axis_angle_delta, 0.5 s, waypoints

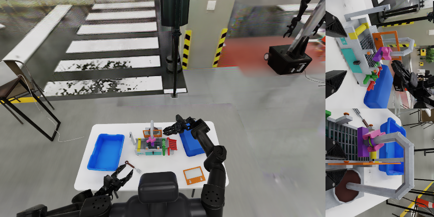R 584 -59 197, 3 86 -50, 100 -3 0, 17. L 307 203 210, 78 -55 -31, -58 -81 -2, 59. Camera -77 -35 1304, 64 -1 -77, -5 -100 -2

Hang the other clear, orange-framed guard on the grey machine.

right position: 0.0 -1.7 1.3; rotation: 0.25 -0.89 0.39 0.3
left position: 0.0 0.0 0.0; gripper: 5.9
